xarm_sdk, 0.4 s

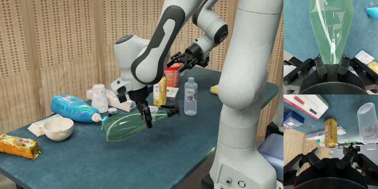R 514 -98 175, 26 85 -45, -96 28 -1, 85. L 354 268 92, -9 -24 -97, 86 -51 4, 58. Camera -382 1086 654, 63 -68 -38, -73 -68 0
right.set_servo_cartesian([513.6, -98.4, 175.4, -179.2, 63.0, -105.9])
right.set_gripper_position(848)
left.set_servo_cartesian([354.1, 268.1, 92.1, 177.6, 14.5, 58.4])
left.set_gripper_position(582)

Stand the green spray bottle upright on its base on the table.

right.set_servo_cartesian([513.9, -98.4, 175.2, -179.3, 63.0, -105.8])
right.set_gripper_position(850)
left.set_servo_cartesian([367.9, 298.2, 157.3, 170.4, 39.8, 60.6])
left.set_gripper_position(188)
